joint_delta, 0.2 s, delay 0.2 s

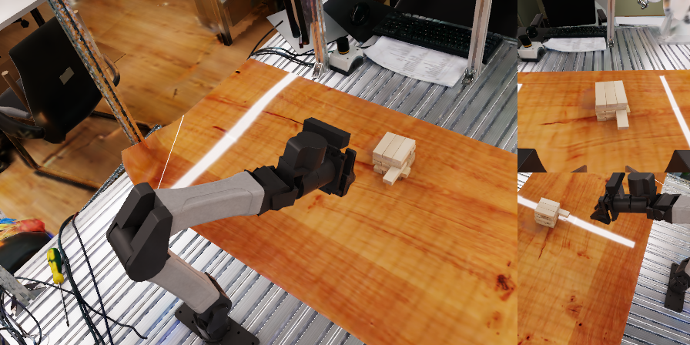R joints -16 77 49 0 -13 -7, 390 -77 153, 89 -2 -46, -2 -100 0, 42. Camera -165 -516 1002, 41 53 -74, 63 -76 -19

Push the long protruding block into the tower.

R443629410780398479501
